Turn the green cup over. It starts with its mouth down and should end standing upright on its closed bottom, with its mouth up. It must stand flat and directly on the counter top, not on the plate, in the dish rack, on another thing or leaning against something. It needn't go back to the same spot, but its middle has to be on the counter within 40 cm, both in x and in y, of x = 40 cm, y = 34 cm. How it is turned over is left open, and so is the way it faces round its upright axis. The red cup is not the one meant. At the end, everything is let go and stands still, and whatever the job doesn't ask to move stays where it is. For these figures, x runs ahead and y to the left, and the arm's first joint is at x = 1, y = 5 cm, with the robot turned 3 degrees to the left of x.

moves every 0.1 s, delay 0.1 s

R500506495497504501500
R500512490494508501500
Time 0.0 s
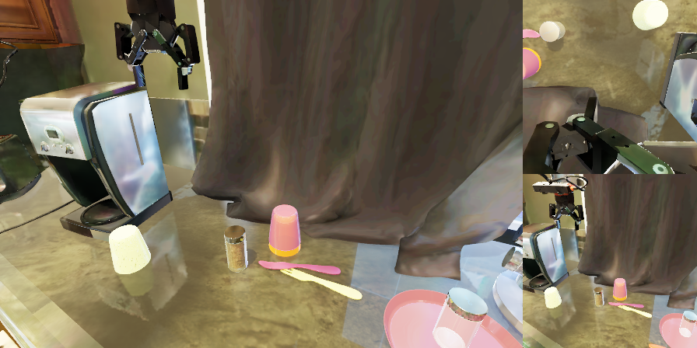C524 R455512369494600502403493525089e422434254

R500522482490514503500
R501529477487518504500
R501533475485521505500
R500534475484522506500
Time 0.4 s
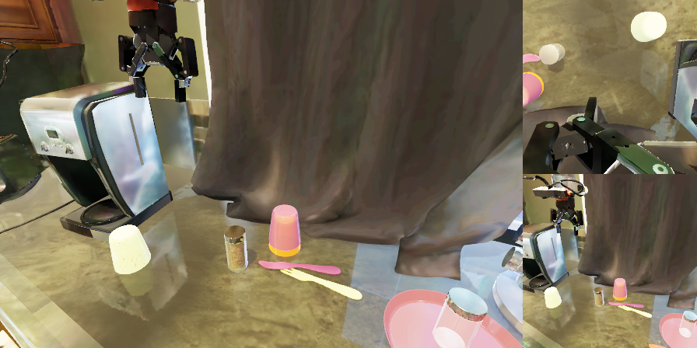C524 R455519365491599494407494537089e422434256

R497534476484523507500
R495533478485524508500
R494532480486524510500
R493532481486524510500
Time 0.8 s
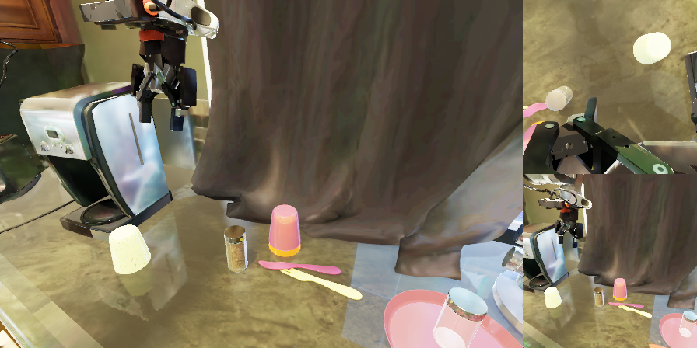C524 R454530358482597482418496557089e424433262

R492531482487524511500
R492531482487524512500
R491530483488524513500
R490530484489524513500
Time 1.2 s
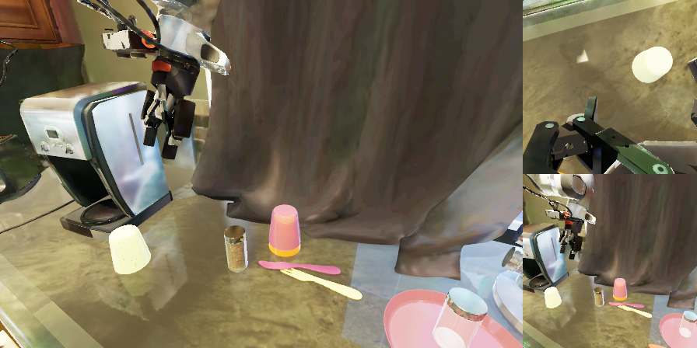C524 R452540352467591476434496575089e427433268

R490529486490524514500
R489528488490525514500
R489528490491525514500
R489528492492525514500
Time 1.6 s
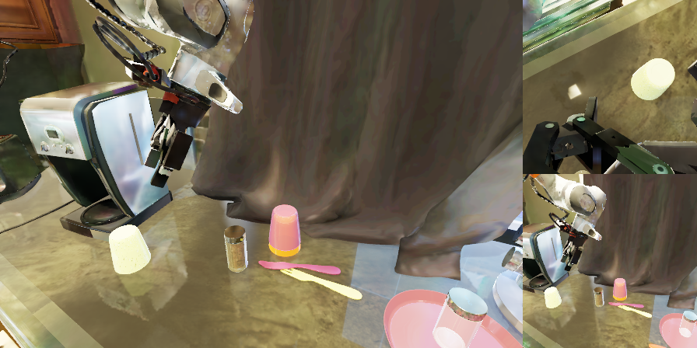C524 R449549348450583476453497588089e432433273

R490529494493525514500
R490529495494525514500
R490529496495525515500
R490528497496525515500
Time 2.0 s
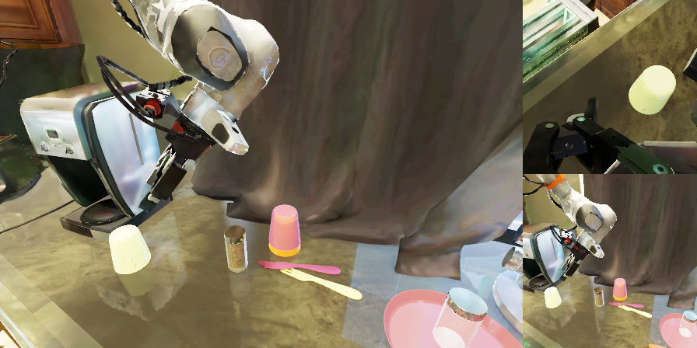C524 R445558345433573484475498597089e436435278

R490527498497525515500
R491526499498524515500
R491525500500524515500
R491525501501523515500
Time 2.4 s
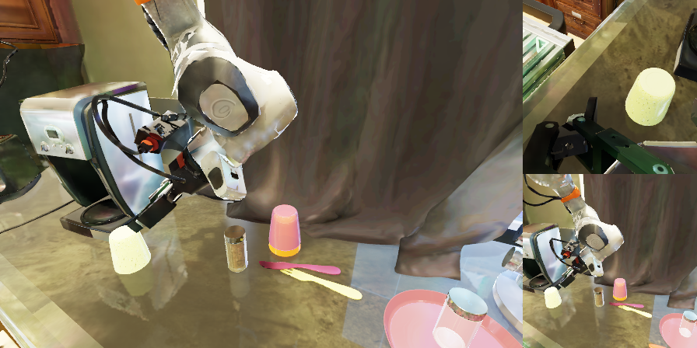C524 R442566344420561500499500600089e442436283

R492524502502524514500
R492524502503524514500
R493522503504523514500
R494520503504522513500
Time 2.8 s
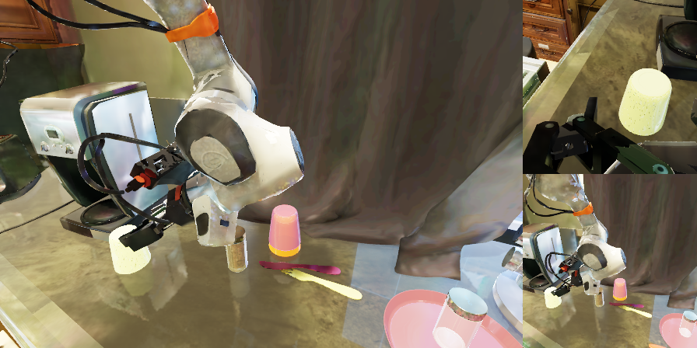C524 R438573345414548520523500597089e448439288

R496515503504517510500
R497511503504515508500
R497507505504513507500
R497504505505513507500
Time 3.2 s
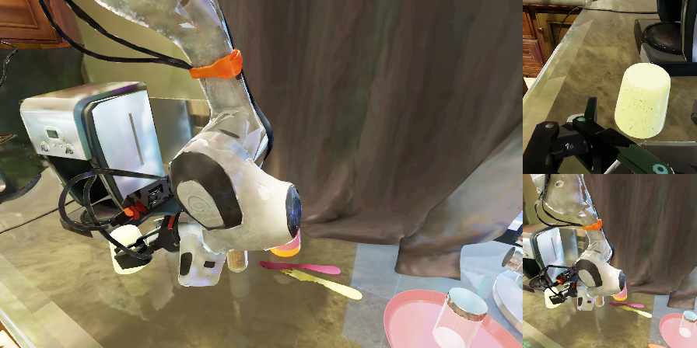C524 R436578345415539536539501592089e453442293

R497503505505512508500
R499501503504509506500
R500502503504510506500
R500502504505511506500
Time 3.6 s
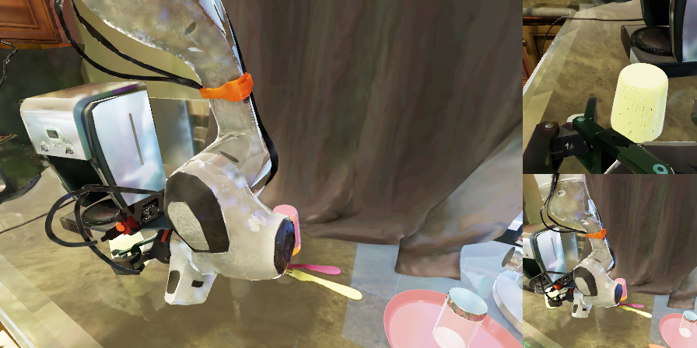C524 R434580346417533545548501588089e457445296

R500501504504509505500
R500500502503507504500
R501498501503504502500
R502496502503503501500
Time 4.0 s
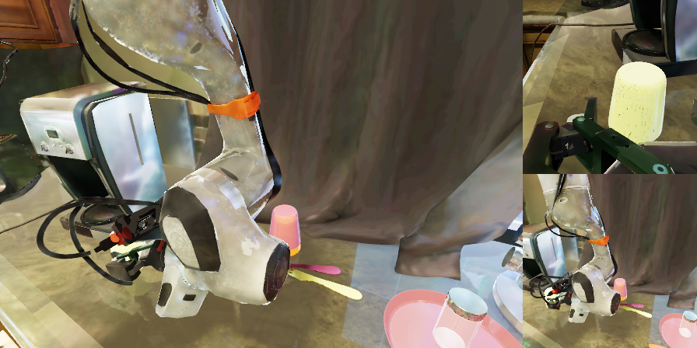C524 R434582347419529550553502585089e459447298

R502495502502503501500
R503495502502503501500
R502496501502502501500
R501497500
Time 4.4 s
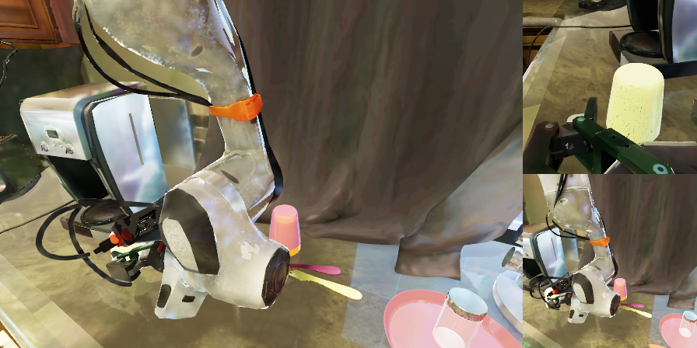C524 R434581347419528552554501584089e460447298

R500498500
hold
hold
hold
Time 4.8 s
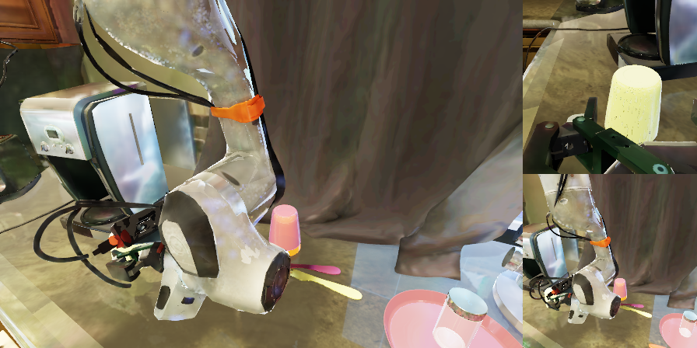C524 R434581347420527553555500583089e460447298

hold
R492504507
R484509513
R476513517
R472516517
R473518514498497499500
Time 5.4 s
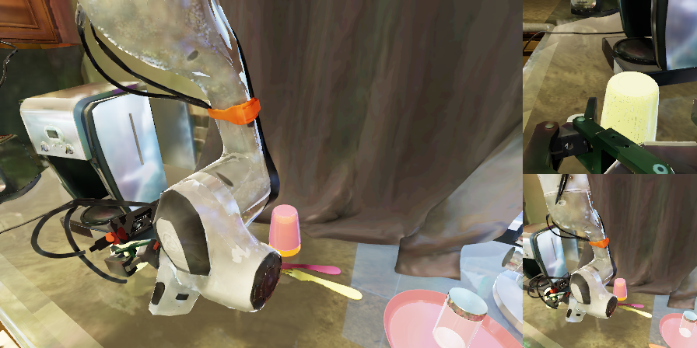C524 R432581350421525555557499582089e460447299

R477518512498498498500
R484516508498498498500
R487514507498498498500
R490513506498498498500
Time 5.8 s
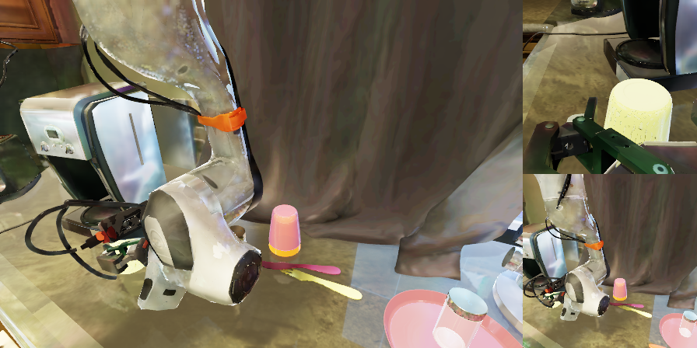C524 R425583355420525555557500582089e459449303

R490512506498498498500
R490512506498498498500
R489512506498498498500
R489512507498498498500
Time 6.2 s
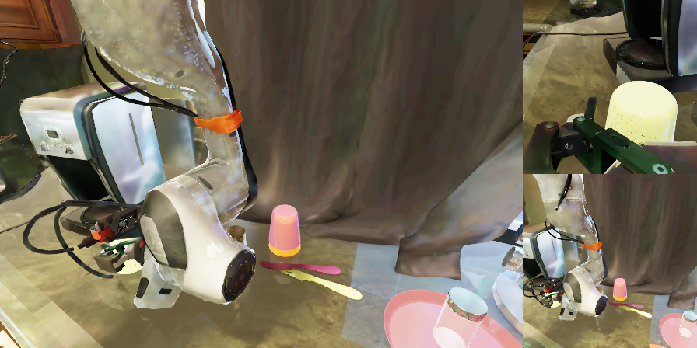C524 R423584356420525555557500582089e458450304

R491512505498498498500
R493511503498497498500
R495510502498497498500
R497510502498498498500
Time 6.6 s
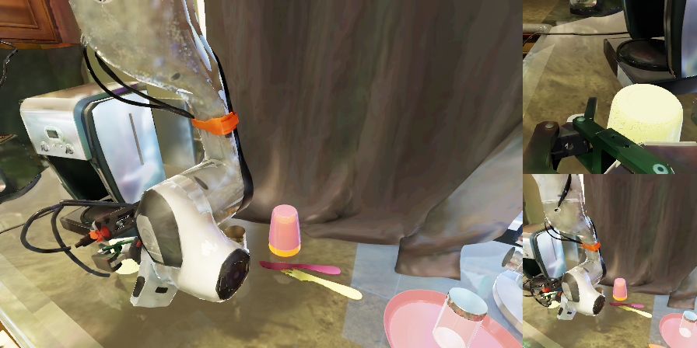C524 R421585357420525555557500582089e458450305

R497510502498498498500
R497510502498498498500
R497508503
R498506503
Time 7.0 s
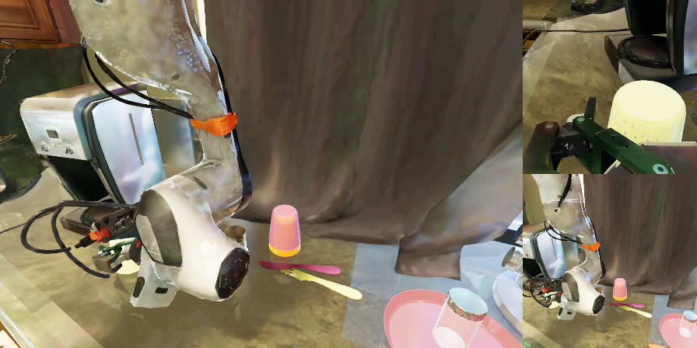C524 R421586357420526554556500583089e458450306

R499503502
hold
hold
hold
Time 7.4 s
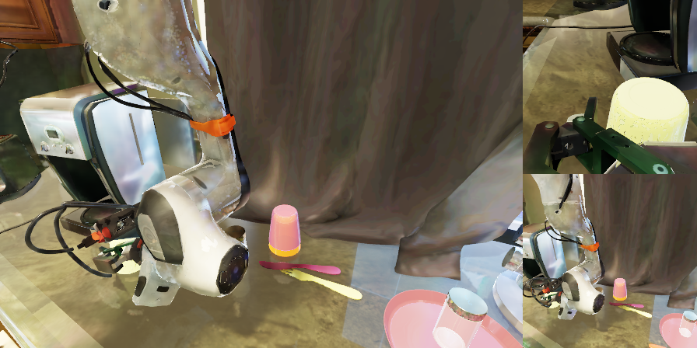C524 R420588358420527553555500584089e458451307

hold
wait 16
R499499499501500500460
R499499499501500500460
R499499499500500500460
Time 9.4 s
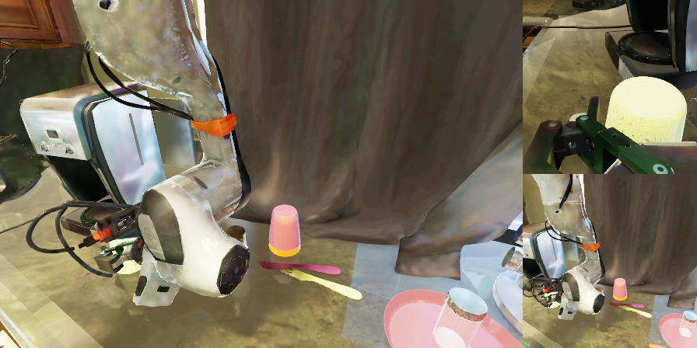C524 R420587358420527553555501583080e458451307

R499499499501500500460
R500499500501500500460
R500499500501500500460
R500499500501500500460
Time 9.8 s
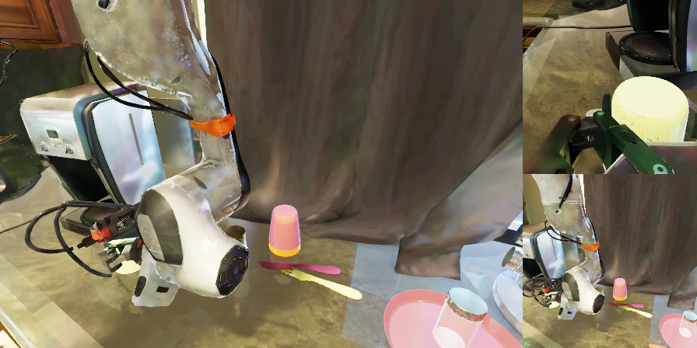C524 R420587358420527553555501583064e458451307

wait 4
R500486500499499497490
R500473499497499495490
R503461498492498488490
R506454496487496482490
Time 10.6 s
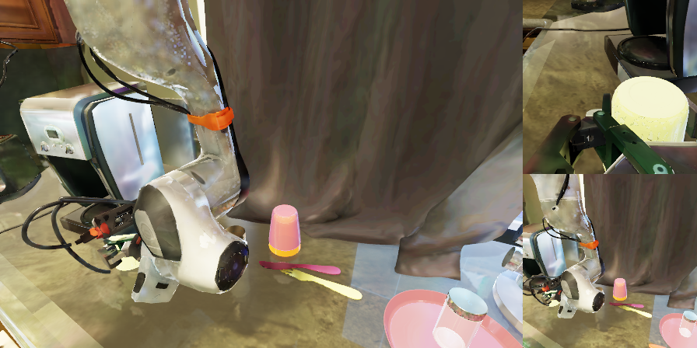C524 R421584358421528554556499583064e454448303

R508456495484495477490
R510459496483494474490
R513469497483495473490
R517478498484496473490
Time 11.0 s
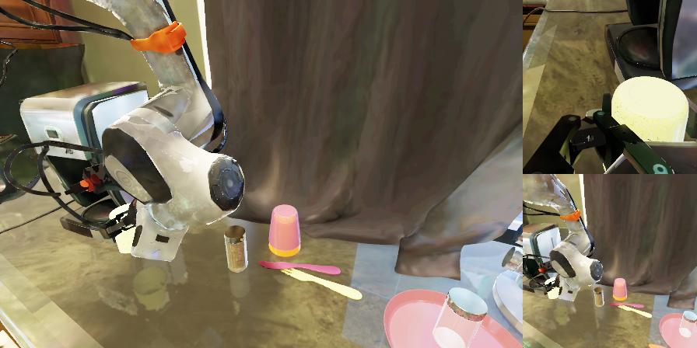C524 R425574358426550545552500585064e438436284

R522488501484496474490
R525495504485497474490
R528502509485497475490
R530505514485496475490
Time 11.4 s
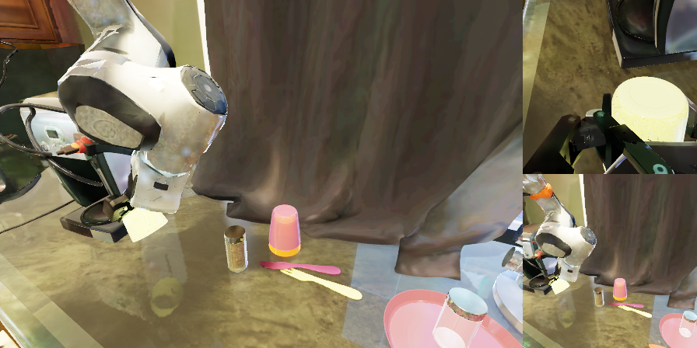C524 R433569357441574533549500587064e427433269

R531508520486496475490
R532510525486496475490
R532515528487496475490
R532519531487496476490
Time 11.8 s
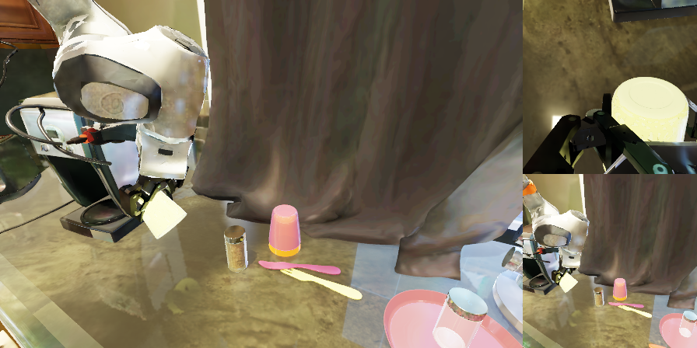C524 R442571359462590520545500589064e424433269

R531524533488497477490
R530528535488497477490
R526531536489497477490
R523533538489496478490
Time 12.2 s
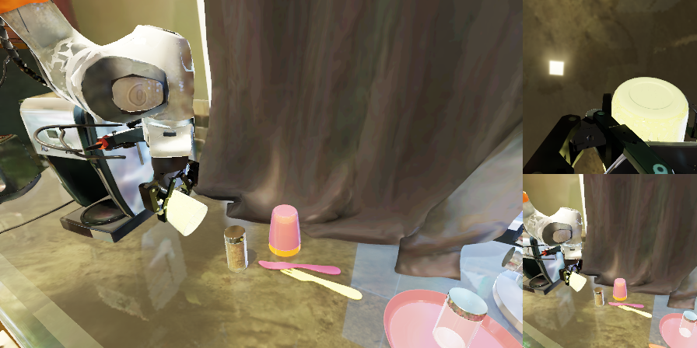C524 R452575362484598507543500590064e426434275

R518536539490496478490
R516538540491496478490
R511541538492496478490
R507543535491497478490
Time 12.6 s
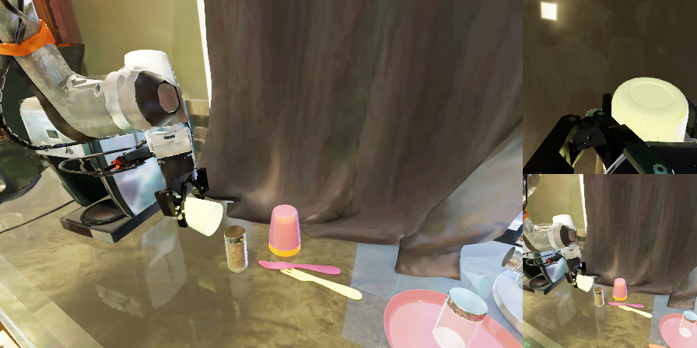C524 R460583367511599495539501592064e434436288

R503539530493497482490
R500533527494498485490
R499526523497498490490
R499521520498498494490
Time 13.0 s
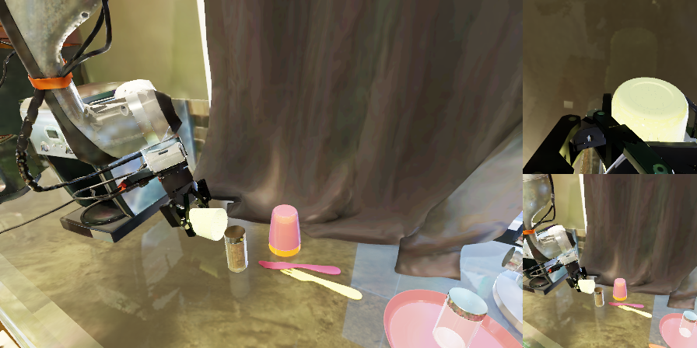C524 R463594371532594486537501593064e441443302

R499517518500498497490
R498514516
R497511515500498499524
R495509515501498499524
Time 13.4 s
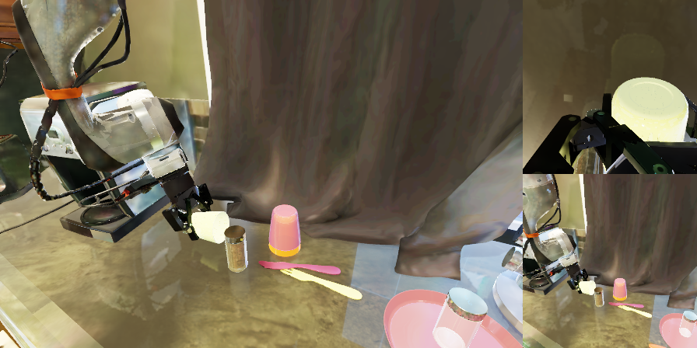C524 R464597372535593485537501593064e442445306

R495508515501498499524
R495508514501498499517
R494508514501498499507
R494508512
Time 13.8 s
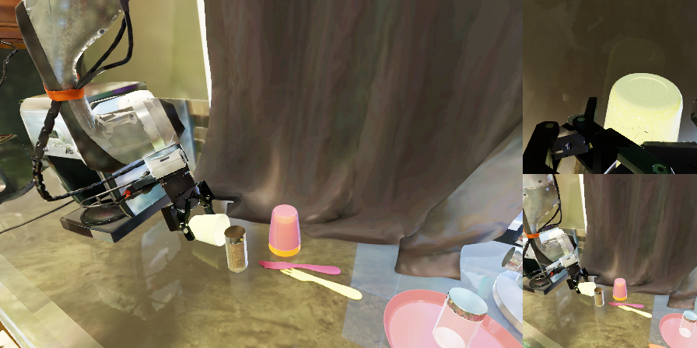C524 R464597373535592485536501593088e442446307

R496506508
R499504504
R501501502
hold
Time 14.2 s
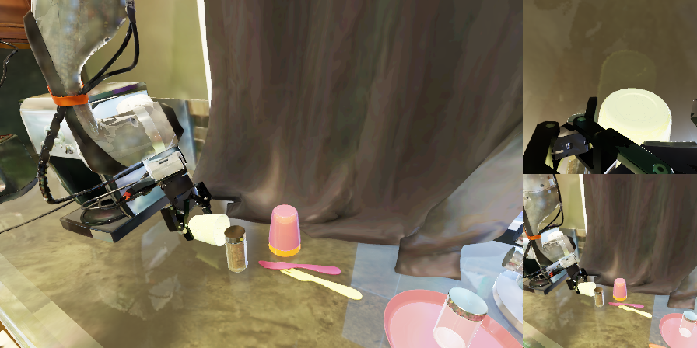C524 R462600376536592486535500594088e442448310

R501498499
R500498498
R499495499502500505500
R498492499504500511500
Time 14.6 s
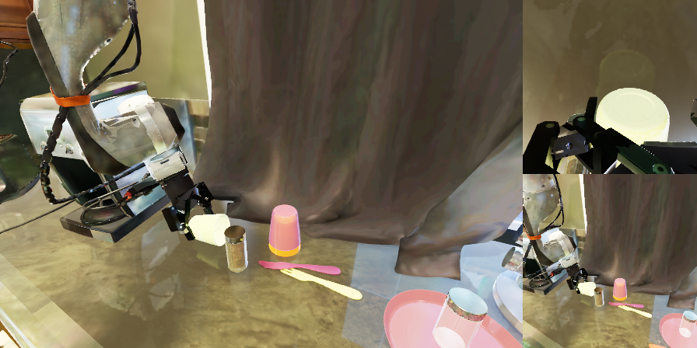C524 R463600376536592486535500594088e442448310

R499489498506500518500
R502487494507499523500
R505486490509499525500
R506486488510499525500
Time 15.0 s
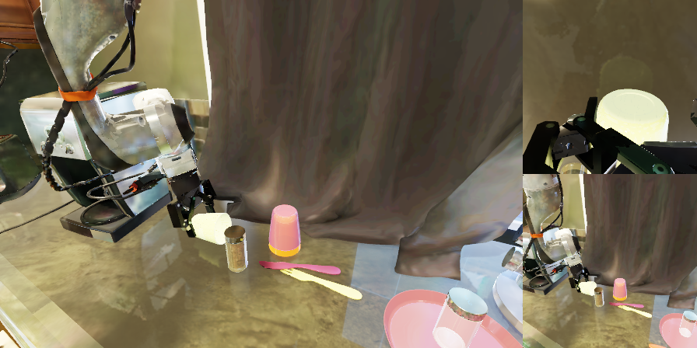C524 R463599378520598491536501593088e445447307

R504489488507498517500
R503491489507498516500
R500493491507498516500
R498493492507498516500
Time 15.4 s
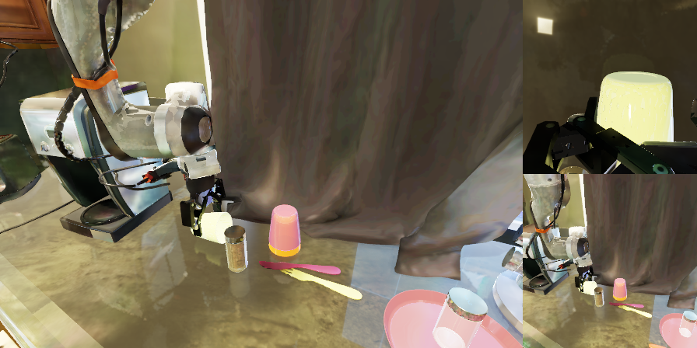C524 R466597377500600498536502593088e450445302

R502495492508499518500
R502498493509499520500
R500500495509499519500
R498503496508499518500
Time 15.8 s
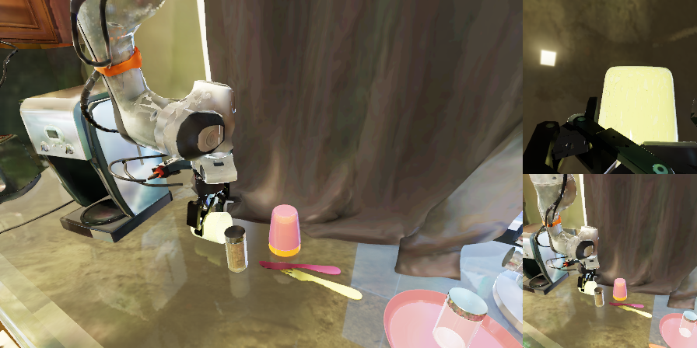C524 R467596376483598505536501593088e456445298

R495503497505499513500
R493501500503499508500
R493498503502499505500
R493496504502499504500
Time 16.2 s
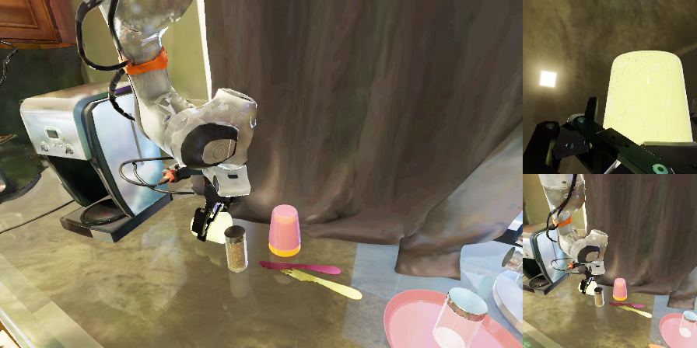C524 R467598374473596509536501593088e462447295

R495495503502499503500
R497496502502499503500
R499497500
R500498499
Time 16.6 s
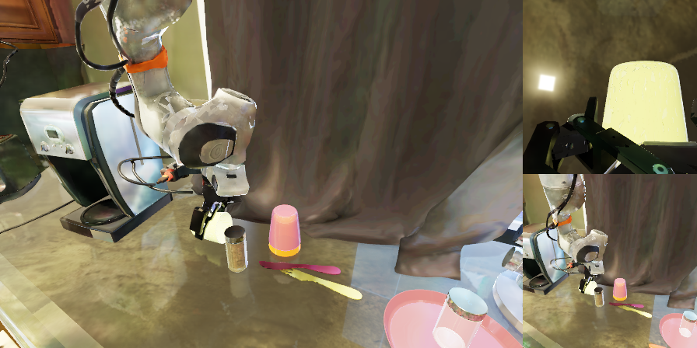C524 R466597375471595511535500594088e462447295

hold
hold
hold
hold
